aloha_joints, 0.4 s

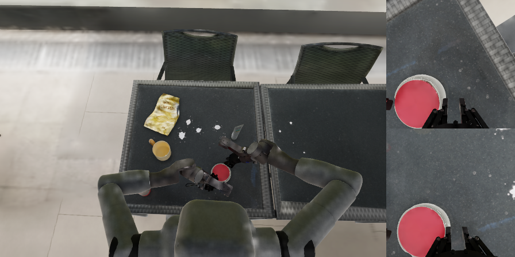R joints 77 53 -115 -101 69 33 11, 367 -134 47, 9 43 -90, 85 -50 -15, 19. L joints -51 28 90 -107 1 38 -50, 245 -66 52, -10 -43 -90, -86 49 -14, 19. Camera 64 31 1231, 39 1 -92, -2 -100 -2
[-0.893, 0.483, 1.569, -1.864, 0.015, 0.658, -0.875, 0.27, 1.348, 0.928, -1.999, -1.757, 1.207, 0.577, 0.198, 0.27]

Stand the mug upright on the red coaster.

[-0.917, 0.494, 1.552, -1.913, 0.004, 0.690, -0.896, 0.26, 1.390, 0.955, -1.984, -1.790, 1.219, 0.607, 0.213, 0.26]
